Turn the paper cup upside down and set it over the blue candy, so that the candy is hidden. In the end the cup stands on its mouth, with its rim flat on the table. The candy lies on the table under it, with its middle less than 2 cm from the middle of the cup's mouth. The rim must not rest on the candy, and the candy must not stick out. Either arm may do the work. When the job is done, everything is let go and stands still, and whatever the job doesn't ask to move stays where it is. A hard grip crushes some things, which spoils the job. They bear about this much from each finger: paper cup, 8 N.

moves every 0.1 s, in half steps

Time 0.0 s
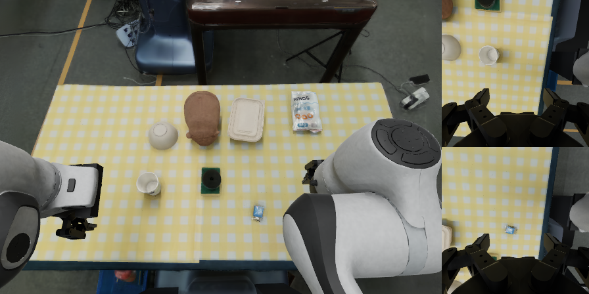C567 R553649275501600498504498400085e557561159 L427645273500600502506502400085e432562153

L508522521500486500500
L517544541500472500500
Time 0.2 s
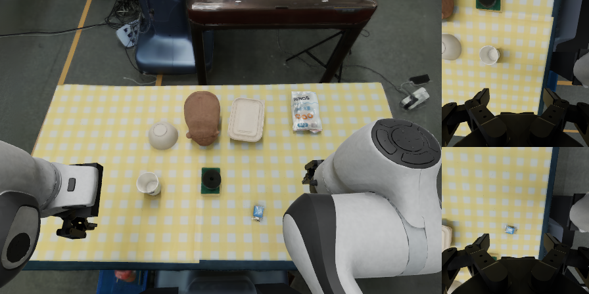C567 R553649275501600498504498400085e557561159 L428646274500600503509502400085e432561154

L527584573497450499500
L538620594496432498500
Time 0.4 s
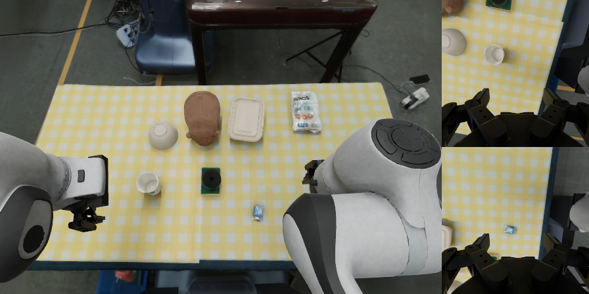C567 R553649275501600498504498400085e557561159 L429649279500600504521504402085e433559159

L541650607493416497500
L541666611492406495500
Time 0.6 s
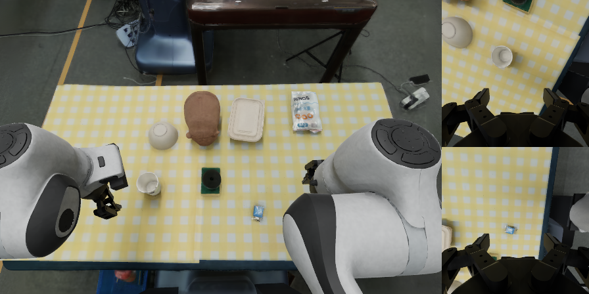C567 R553649275501600498504498400085e557561159 L432659285499600504541504409085e434556170

L538668601492402495500
L534662595492400495500
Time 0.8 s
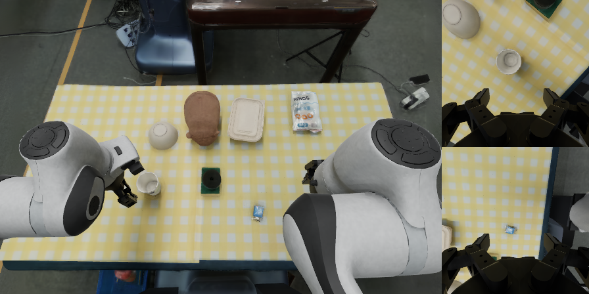C567 R553649275501600498504498400085e557561159 L435671292499600503562503421085e435554184

L526646576492410495500
L519632561495420496500
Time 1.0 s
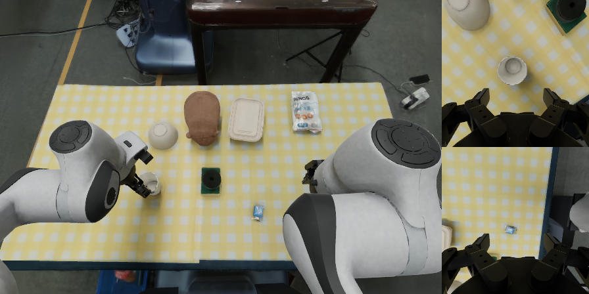C567 R553649275501600498504498400085e557561159 L437681296500600501578501437085e434554197

L509606544496444498500
L505586530497462499500
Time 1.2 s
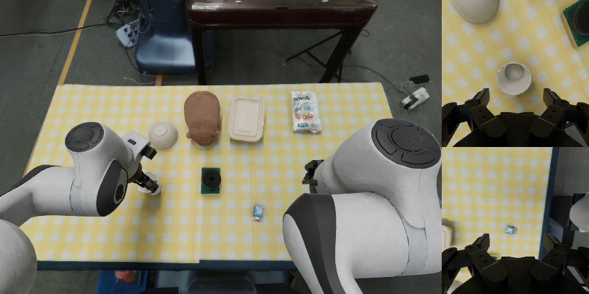C567 R553649275501600498504498400085e557561159 L438689299500600500586500449085e433555205

L501554521498478501500
L500532514498488501500
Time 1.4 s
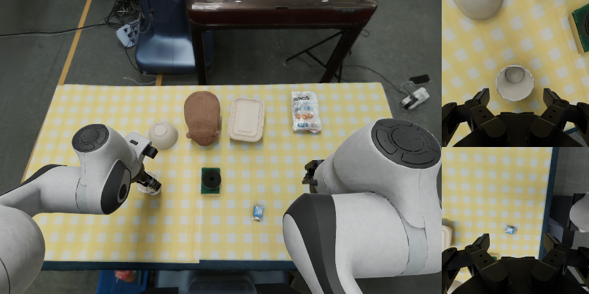C567 R553649275501600498504498400085e557561159 L438693299501600500589499454085e432556209

L500514512501494502500
L499508510
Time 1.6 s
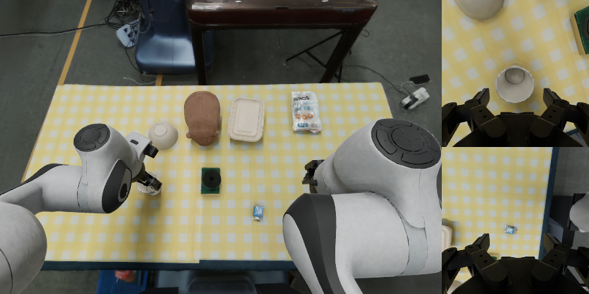C567 R553649275501600498504498400085e557561159 L438694300501600500589499455085e432556210

L498506508
L500508507
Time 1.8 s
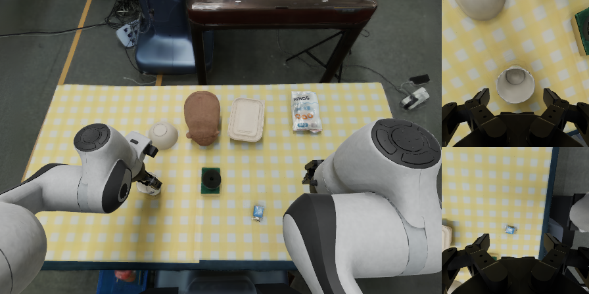C567 R553649275501600498504498400085e557561159 L438693300500600500589500455085e432556210

L500508504
L500508504
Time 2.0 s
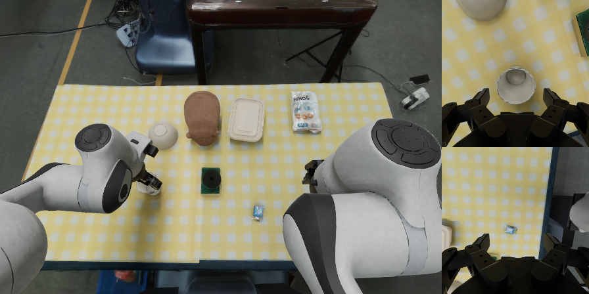C567 R553649275501600498504498400085e557561159 L438694301500600500589500455085e431556211

L499506503
L499504503
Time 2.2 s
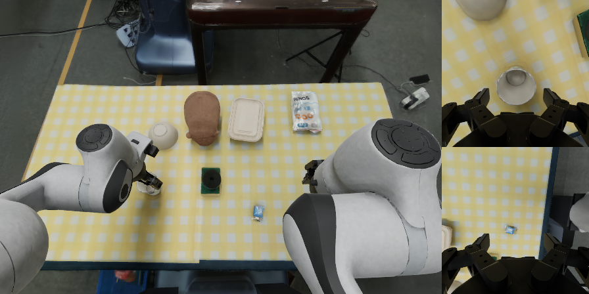C567 R553649275501600498504498400085e557561159 L438694301500600500590500456085e431557212

hold
hold
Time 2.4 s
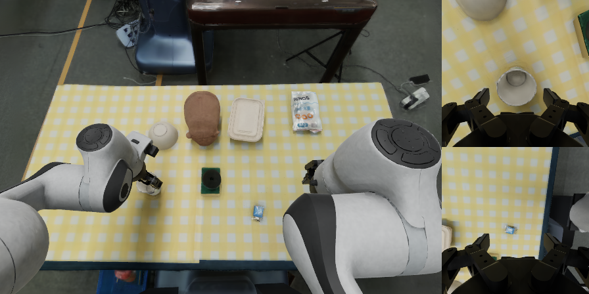C567 R553649275501600498504498400085e557561159 L438695301500600500590500456085e431557212

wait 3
L499506498
L499512498
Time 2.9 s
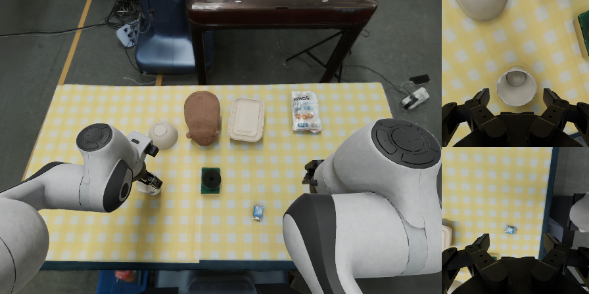C567 R553649275501600498504498400085e557561159 L438695301500600500590500455085e431557212

L499522498
L499532498
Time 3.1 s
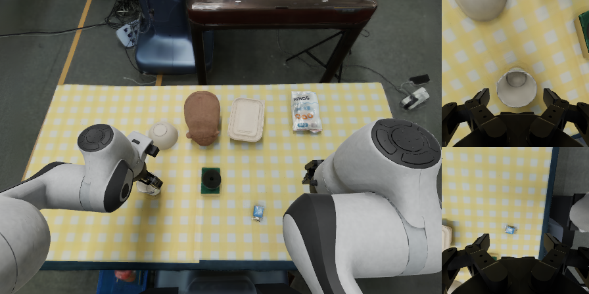C567 R553649275501600498504498400085e557561159 L438696301500600501589500455085e431557213

L499538498
L498542497
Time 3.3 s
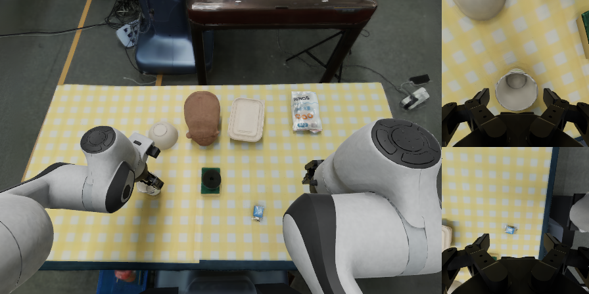C567 R553649275501600498504498400085e557561159 L438698301500600501589500455085e431558215

L498540497
L497540495
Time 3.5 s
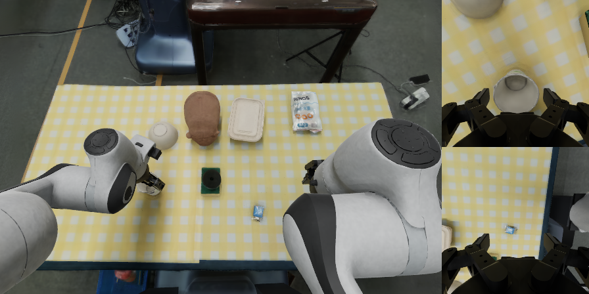C567 R553649275501600498504498400085e557561159 L438701301500600500589500455085e430559218

L495538496
L493536497
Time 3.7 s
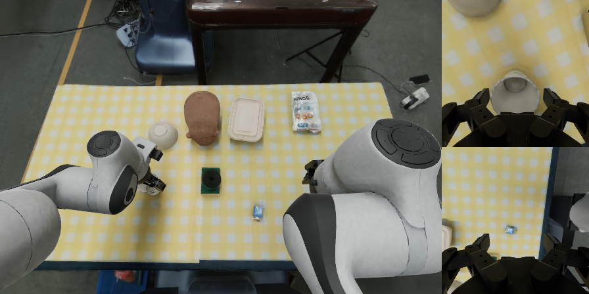C567 R553649275501600498504498400085e557561159 L439704301500600500589500455085e430559220

L493534497
L493532497
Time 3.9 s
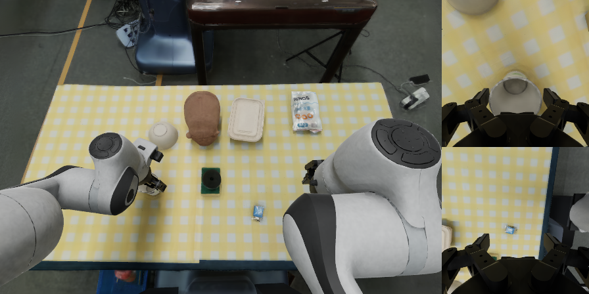C567 R553649275501600498504498400085e557561159 L439706301500600500589500455085e429560222

L494528499
L494524499
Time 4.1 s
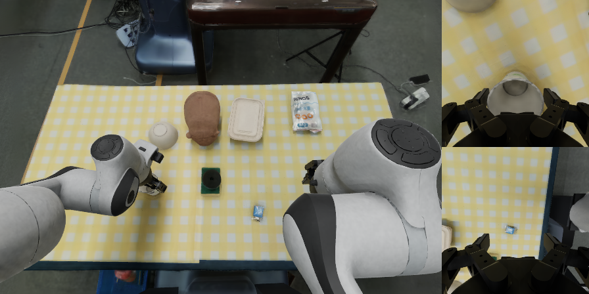C567 R553649275501600498504498400085e557561159 L438708301500600500589500455085e429561224

L494518499
L496514500
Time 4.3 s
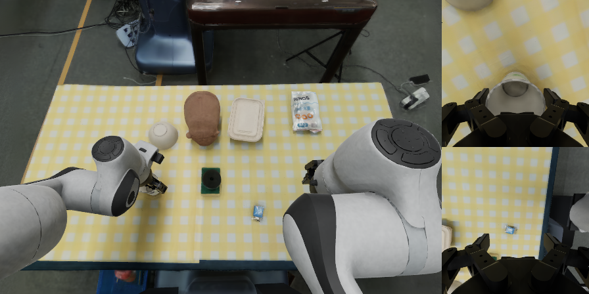C567 R553649275501600498504498400085e557561159 L438710301500600500589500455085e428562225

L496510500
L496506500
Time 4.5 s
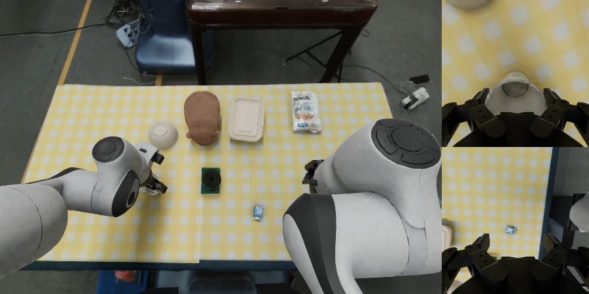C567 R553649275501600498504498400085e557561159 L438710301500600500589500455085e428562225

L496504500
L496502500
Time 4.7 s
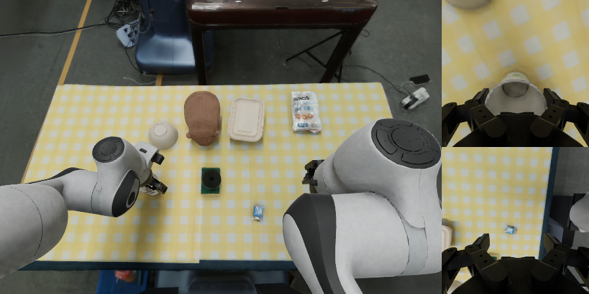C567 R553649275501600498504498400085e557561159 L438710301500600500589500455085e428562225

L497502502
hold
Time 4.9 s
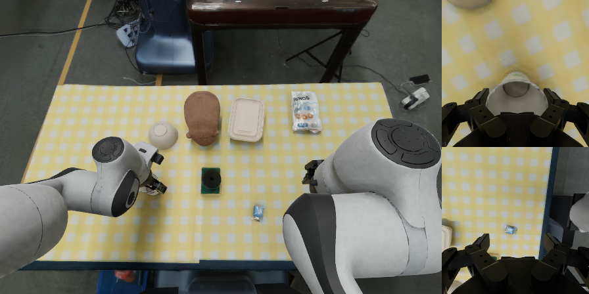C567 R553649275501600498504498400085e557561159 L438710301500600500590500455085e428562225

hold
hold
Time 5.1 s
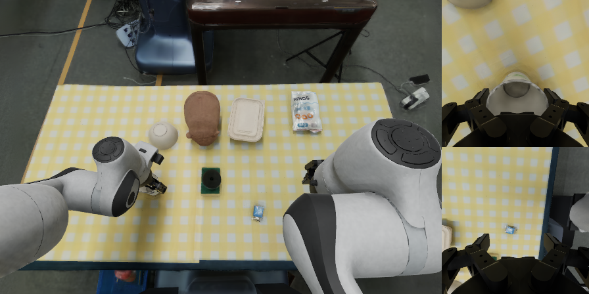C567 R553649275501600498504498400085e557561159 L438711301500600500590500455085e429562226

hold
hold
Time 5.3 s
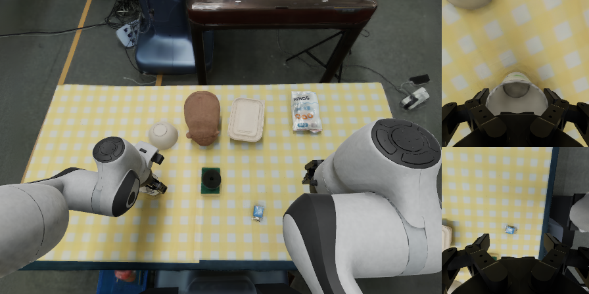C567 R553649275501600498504498400085e557561159 L438711301500600500590500455085e429562226

hold
L498500501500500500481
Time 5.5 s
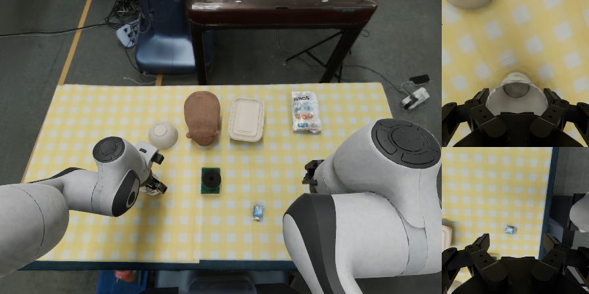C567 R553649275501600498504498400085e557561159 L438711301500600500590500455083e429562226

L499500498500500500481
L499500498500500500485
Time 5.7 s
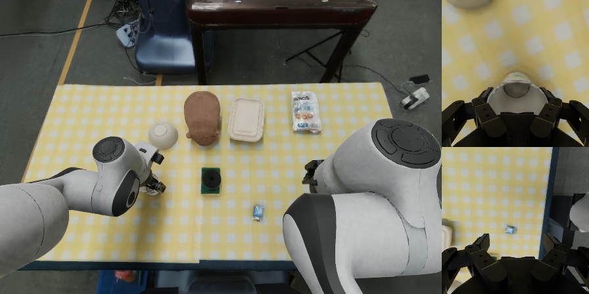C567 R553649275501600498504498400085e557561159 L438711301500600500590500456069e429562226

L499500498500500500494
hold
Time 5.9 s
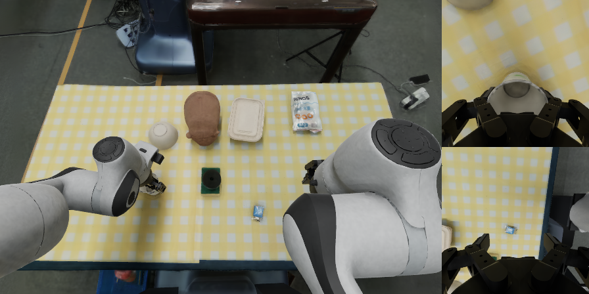C567 R553649275501600498504498400085e557561159 L438711301500600500590500455066e429562226

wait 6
R489502505502490503500 L499488498
R478504509503480505500 L501476497
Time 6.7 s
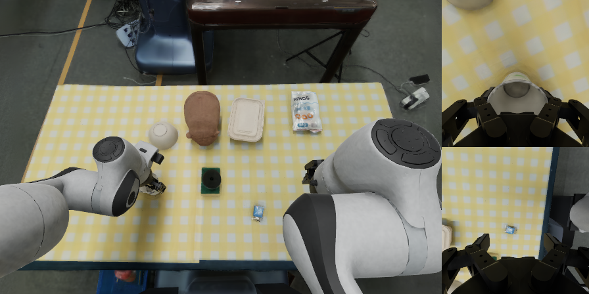C567 R553649275501600498506498400085e557561159 L438710301500600500590500455066e429562226

R460506516505466511500 L503456498499500498500
R446510520508454516500 L506436498498500497500
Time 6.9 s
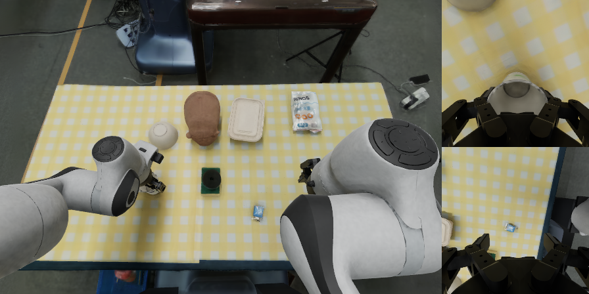C567 R550649276500600500514500401085e558561159 L438709302500600501590501456066e429561225

R431516525511442521500 L515416498493500488500
R423522527512432523500 L523404495489502483500
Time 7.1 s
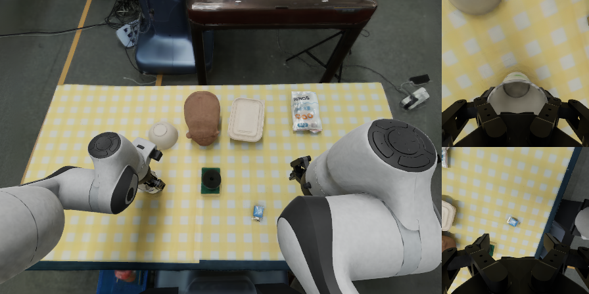C567 R546649279495600503528504404085e561561160 L439705302502600500590498457066e429560221

R417528529518424524500 L534394498486504474500
R413532531520418525500 L543392497483504468500
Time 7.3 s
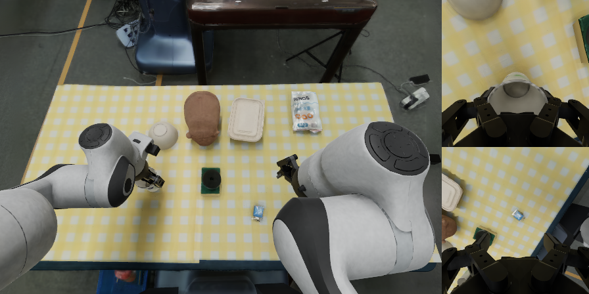C567 R540649281489599506545511412085e564560161 L440698302507600497590492458066e430558217

R411532532527410523500 L558392499480506461500
R410532533530406521500 L571394500480506456500
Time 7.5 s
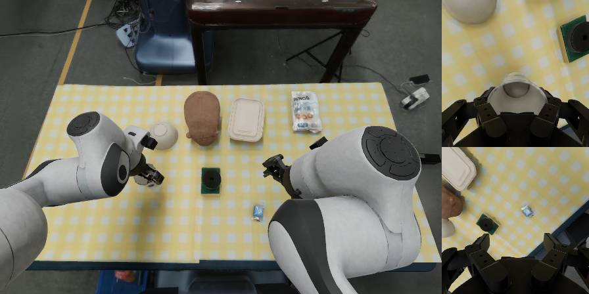C567 R533651284481598510563520425085e568560163 L443691302516598492589482459066e431557214

R409532531536402520500 L585398503478506450500
R410534530541400519500 L595400504476506447500
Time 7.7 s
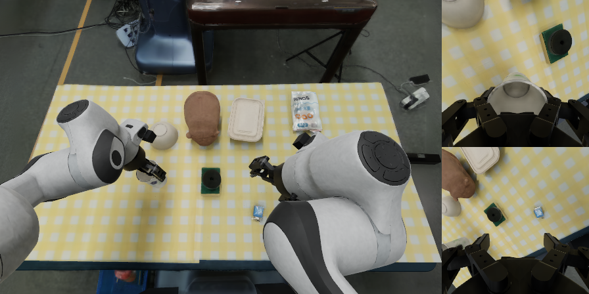C567 R527652286474595514578530445085e572560167 L449685303526596486587471461066e431557213

R415534530547400518500 L603406506475506442500
R418534528550400516500 L608410510475506438500
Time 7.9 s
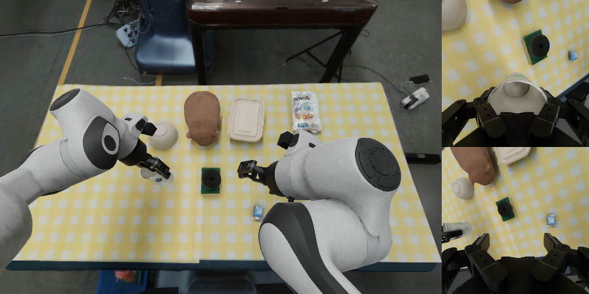C567 R521654289465592518588539471085e577560171 L455679302538591481583458463066e430557214

R424534526557404511500 L610422513474506436500
R428534524561406511500 L611430515475506433500
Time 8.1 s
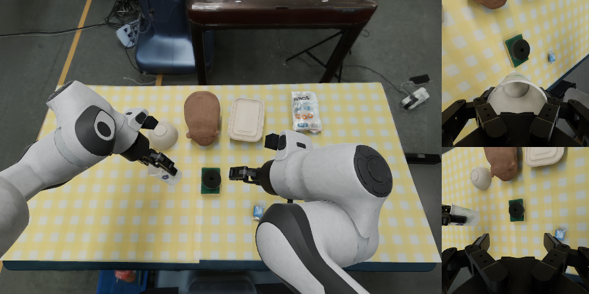C567 R515655292457588522590544499085e581560176 L462674303549583475576445467066e429558216

R436534522564410507500 L607440516475506433500
R442532517565414506500 L604444515476506435500
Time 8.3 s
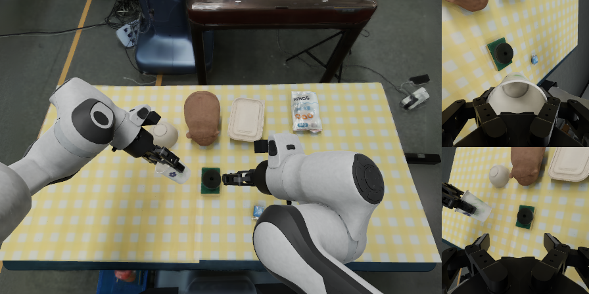C567 R510657294450583526586543527085e586561182 L468671303560574470568433472066e428560220

R450530515566420503500 L596450513477506437500
R453526511566426503500 L588452513478506436500
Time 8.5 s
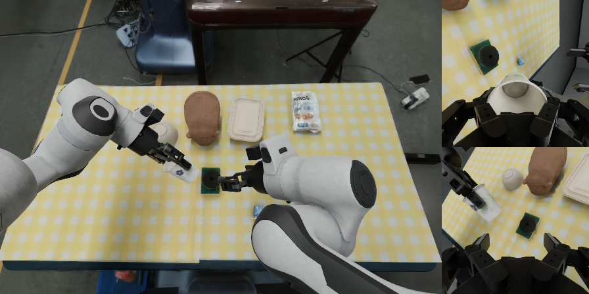C567 R507659296445578529578537550085e591562188 L474669303569563465559423477066e427562225

R457522506563432503500 L577456510481506439500
R460516499561438504500 L569460511482506441500
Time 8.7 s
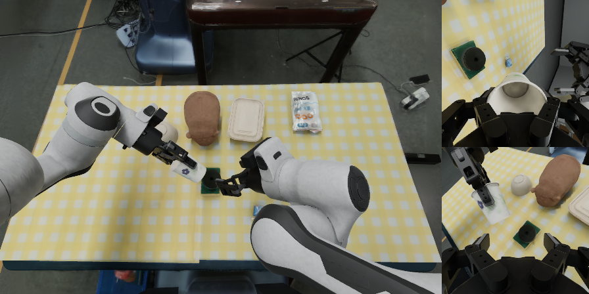C567 R505661298440574531569527567085e596565195 L479668303576552462549415482066e425564230

R466512495557446504500 L556462510485504446500
R470508493554452504500 L549464510489504448500
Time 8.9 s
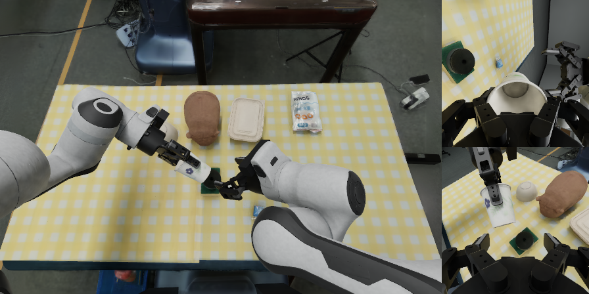C567 R503662299436570533559516579085e601568200 L482668303581542459541410486066e424567234

R475504490545460505500 L540464508491502456500
R477502491538466504500 L533464508493502459500
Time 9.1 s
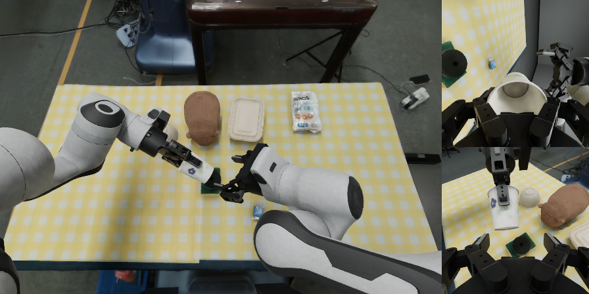C567 R502663299433566535551507585085e605571204 L484668302584535458534406490066e422569237

R482500490525478503500 L526462507499502468500
R486498490517486504500 L521462511503502475500
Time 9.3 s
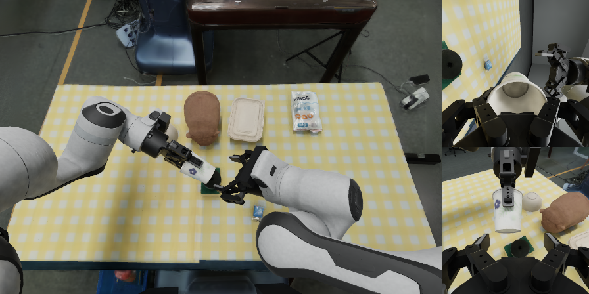C567 R501663299431563535547502588085e608574205 L485668302585530457530405492066e421571239

R489498490508492502500 L518460510504502481500
R492500491506494501500 L518458510505502482500
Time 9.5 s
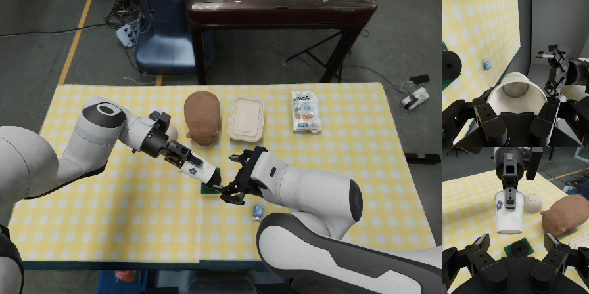C567 R500663299430563535546501589085e609575206 L485668303585530457529405492066e421571239

R493500493504496502500 L517458508505502482500
R493502493 L516460507505502482500
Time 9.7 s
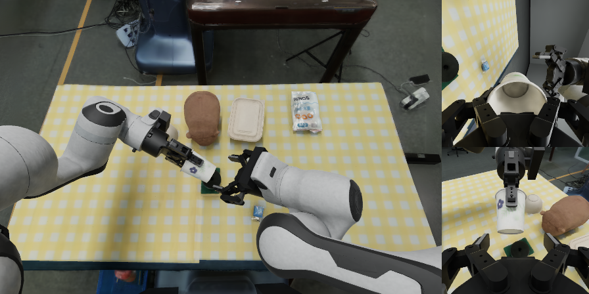C567 R500663298430563535545501589085e609575206 L485666303586528457526404491066e421571239

R495502492 L513470506503502486500
R496500493 L508482505502502492500
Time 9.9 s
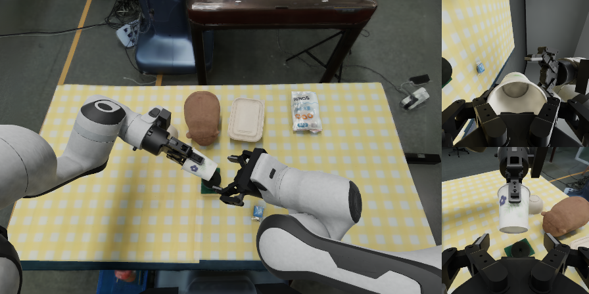C567 R500663298430562535545501589085e610576206 L486664303587525457523403490066e421571239

R498500497 L504492502
hold
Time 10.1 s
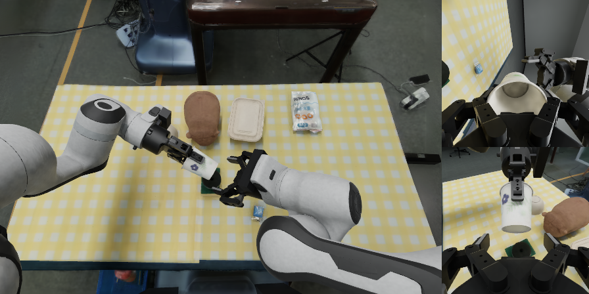C567 R500663297429561535544501590085e610576206 L487663304587524457522403490066e421571239

hold
hold
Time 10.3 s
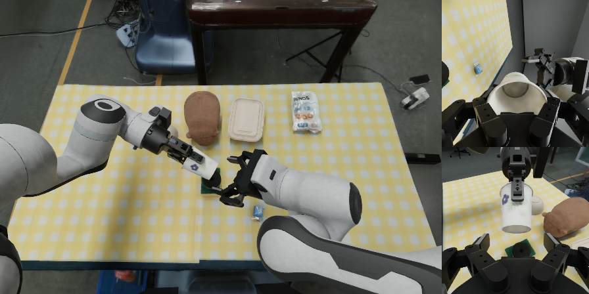C567 R500663297429561535544501590085e610576206 L487663304587524457521403490066e420572240

hold
hold
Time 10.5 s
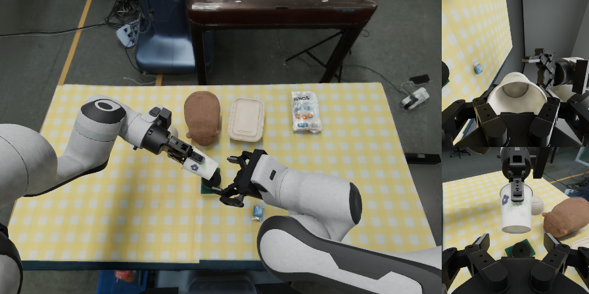C567 R500663297429561535544501590085e610576206 L487663304587524457521403490066e420572240

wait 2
R493506504
R485514510
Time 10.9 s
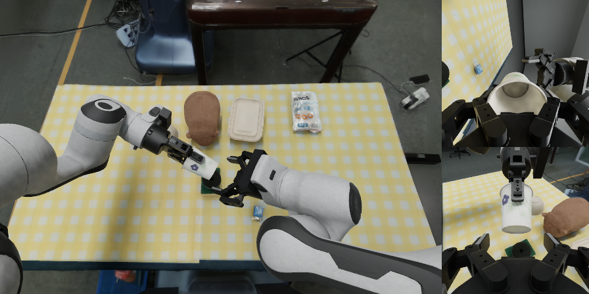C567 R499663297429561535545501590085e610576207 L487663304587524457521403490066e420572240

R472524515
R462532522
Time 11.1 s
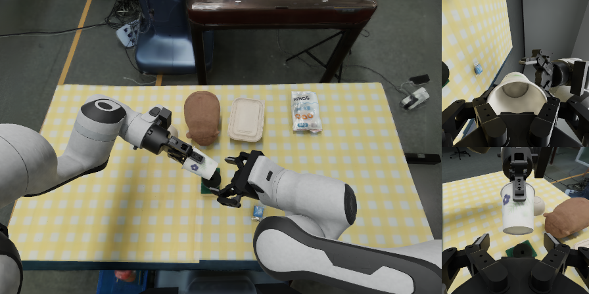C567 R497665298428560535545501590085e610577211 L487663304587524457521403490066e420572240

R459536528
R459536533500502496500
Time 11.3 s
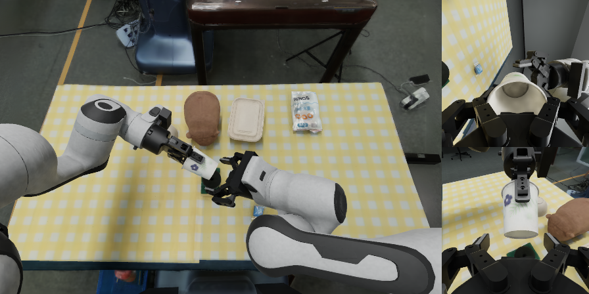C567 R493667298428560534544502590085e609578217 L487663304587524457521403490066e420572240

R466534533501502494500
R473530531501504494500
